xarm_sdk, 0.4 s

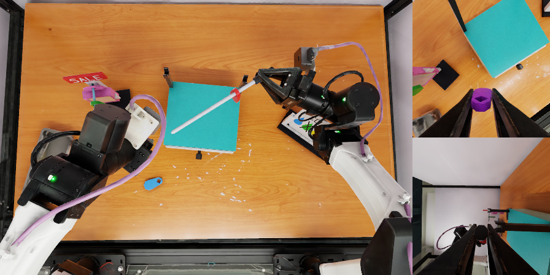R 476 -133 219, 41 91 0, -1 1 -100, 14. L 342 131 166, 32 -25 -91, -60 -80 1, 28. Camera 298 -3 755, 8 -2 -100, 0 -100 2
right.set_servo_cartesian([475.5, -133.4, 219.3, -89.7, 0.9, -24.3])
right.set_gripper_position(139)
left.set_servo_cartesian([342.3, 131.1, 166.1, 179.3, -23.8, -36.4])
left.set_gripper_position(267)

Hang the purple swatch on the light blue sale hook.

right.set_servo_cartesian([474.5, -133.7, 214.4, -90.2, 0.7, -24.4])
right.set_gripper_position(0)
left.set_servo_cartesian([353.0, 207.6, 162.2, 180.6, -24.6, -3.9])
left.set_gripper_position(210)
